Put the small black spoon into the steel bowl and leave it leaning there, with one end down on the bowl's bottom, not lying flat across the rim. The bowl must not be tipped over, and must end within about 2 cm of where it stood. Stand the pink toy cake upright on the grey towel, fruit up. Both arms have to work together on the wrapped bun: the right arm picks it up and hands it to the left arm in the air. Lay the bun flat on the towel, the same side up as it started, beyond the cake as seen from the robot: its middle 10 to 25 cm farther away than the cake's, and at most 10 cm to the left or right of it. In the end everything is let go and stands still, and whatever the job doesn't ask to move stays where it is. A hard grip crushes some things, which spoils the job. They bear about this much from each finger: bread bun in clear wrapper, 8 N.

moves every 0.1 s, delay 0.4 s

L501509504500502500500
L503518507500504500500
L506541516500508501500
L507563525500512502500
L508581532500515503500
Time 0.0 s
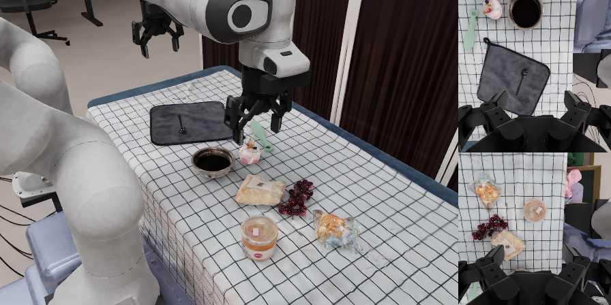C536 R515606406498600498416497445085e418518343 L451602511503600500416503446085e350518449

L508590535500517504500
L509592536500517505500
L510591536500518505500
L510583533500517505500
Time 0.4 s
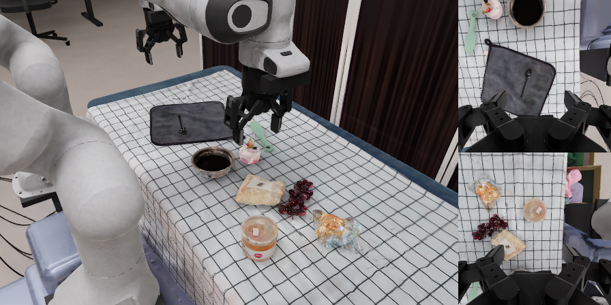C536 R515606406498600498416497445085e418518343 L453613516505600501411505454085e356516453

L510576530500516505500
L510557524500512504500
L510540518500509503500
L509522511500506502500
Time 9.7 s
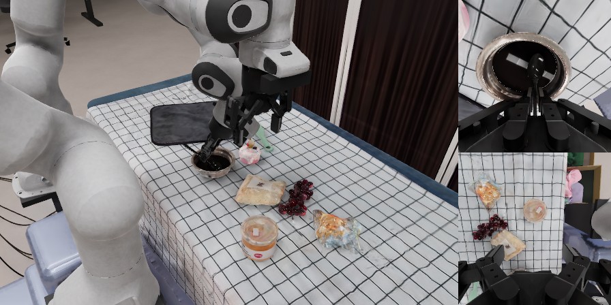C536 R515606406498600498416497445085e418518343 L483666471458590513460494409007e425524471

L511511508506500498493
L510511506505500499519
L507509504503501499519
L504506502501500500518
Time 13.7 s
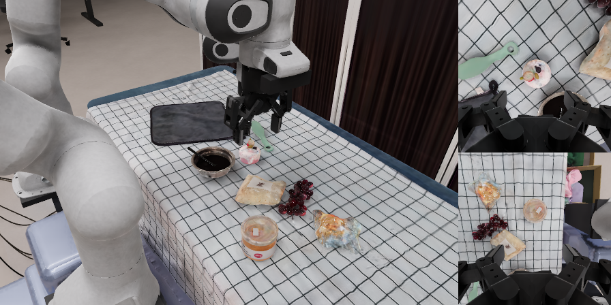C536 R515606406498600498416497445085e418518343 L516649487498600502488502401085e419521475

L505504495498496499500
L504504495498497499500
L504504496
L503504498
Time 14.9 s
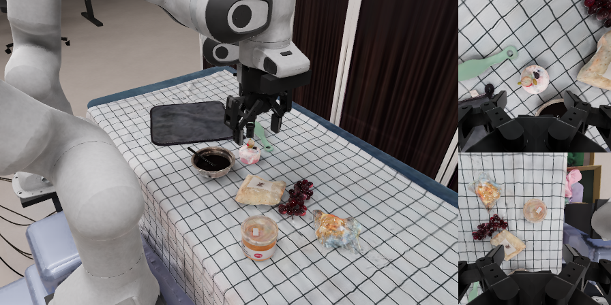C536 R515606406498600498416497445085e418518343 L517650485500600500493500400085e420521475

hold
hold
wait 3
R507506499500498500500 L499502500500496500500
R514513499501495501500 L499503500500491500500
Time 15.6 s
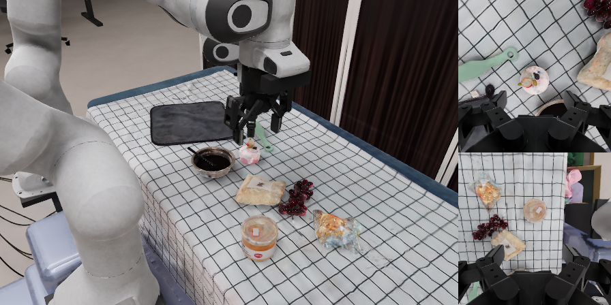C536 R515606406498600498416497445085e418518343 L517650485500600500493500400085e420521475

R532529497502489501500 L499506500500480500500
R549546495502484503500 L500508500500471500500
R561560493501480504500 L500511500500465500500
R568568492500478505500 L501512500500462500500
R572569493500477505500 L501516500500466499500
R574567495499477505500 L501518500500472499500
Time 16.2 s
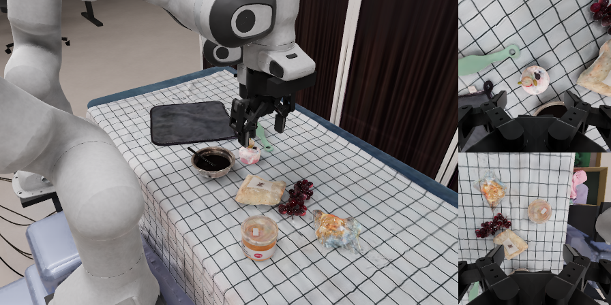C536 R521609406500600501421501438085e424516346 L517651485500600500509500400085e421522475

R575565497500477505500 L501531500500482499500
R574565500501477505500 L500543500500489499500
R568560502502479504500 L500547500500494499500
R563556502501481503500 L499546500500497500500
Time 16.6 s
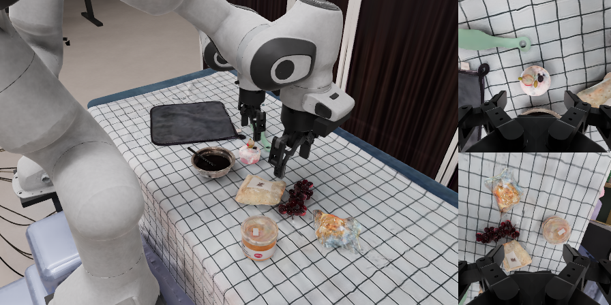C536 R539628403497600503437501422085e445512356 L517655485499600500543500410085e424524474

R549543502501486503500 L499535500
R537531502501490502500 L501524500
R523518501501494501500 L503511500
R514508501501497501500 L504503500
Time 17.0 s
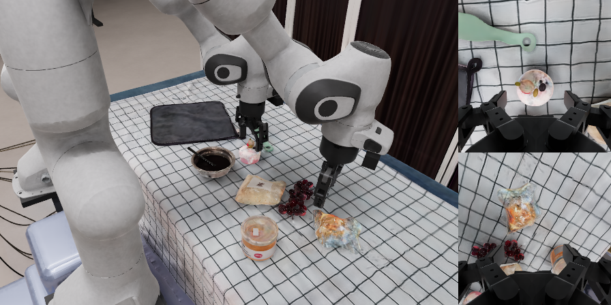C536 R558645402493600504456500410085e468514369 L517668485500600500551500414085e429528475

R507503501 L503498500
R504501501 L502497500
R502502501 L501497500
R502502501 L501498500
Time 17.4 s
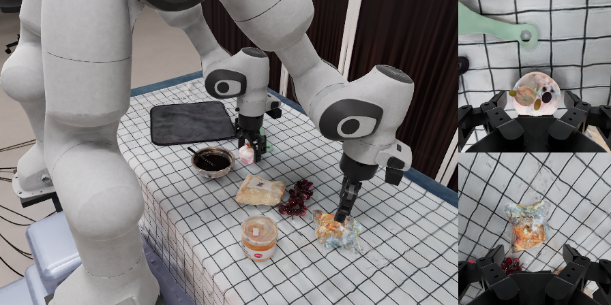C536 R566652402491600502463499407085e480519376 L517674486499600500551500414085e434531476

R502502500 L500498500
R501502500
R501503500
R500502501
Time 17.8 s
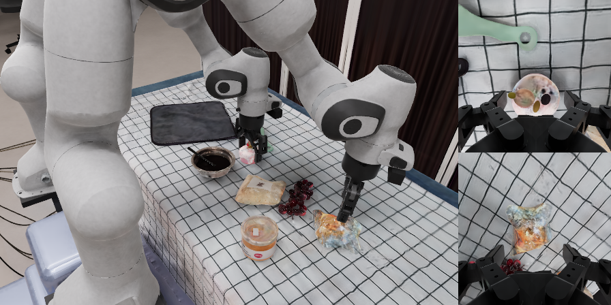C536 R567652402491600503464500407085e481519377 L517674486499600500551500414085e434532476

R500502502 L499499500
L498499500
L498499500
L498499500
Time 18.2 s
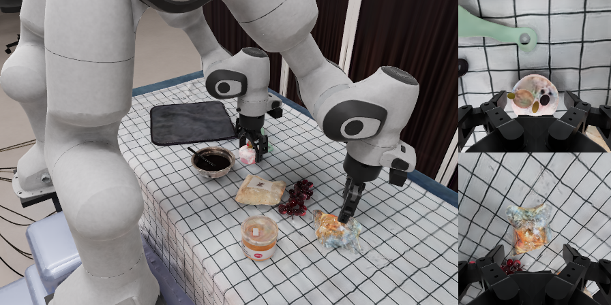C536 R567652402490599504464500407085e481519377 L518674486500600500551500414085e434532476

L498499500
L498499500
L498499500
L498499500
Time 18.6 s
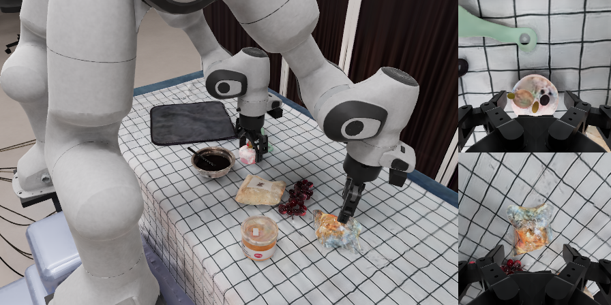C536 R568653403490599503464500407085e482520377 L517674485500600500551500414085e434532475

L498499500
L499499500500500500460
L499499500500500500460
L500499500500500500463
L500500500500500500479
L500501500500500500490
L500502500500500500490
L500502500500500500490
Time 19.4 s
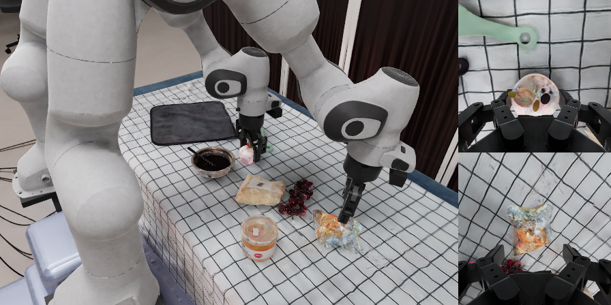C536 R567653403490599503464500407085e482520377 L517673485500600500551500414054e434531475

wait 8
R501508499502500504500 L499492502
R503517499504500509500 L497482503
R506531498506499515500 L493463506
R511543497508498519500 L488444509500501500490
R515551497508497520500 L476439516500505500490
R516554498507497519500 L466441521499508500490
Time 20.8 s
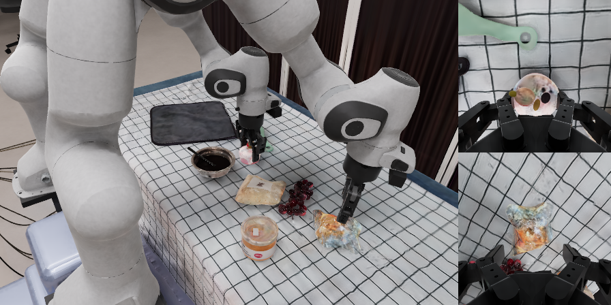C536 R566653403487599505463500407085e484521377 L517673485500600500551500414055e432530475

R515549500506497516500 L450458531499514501490
R513542502505497512500 L439475538499518501490
R511531503503498507500 L429489544499522501490
R509523502502498503500 L424495548498525500490
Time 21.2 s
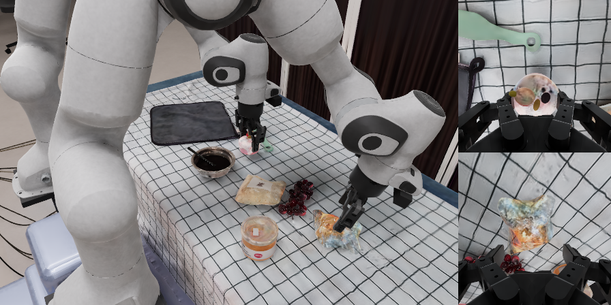C536 R566662402468594513463500407085e493528379 L515661489501600501549500413055e425525475

R507516502 L422496549498526499490
R505512501 L423495548498527499490
R504509500 L424494547498527498490
R504508499 L426493545498527498490
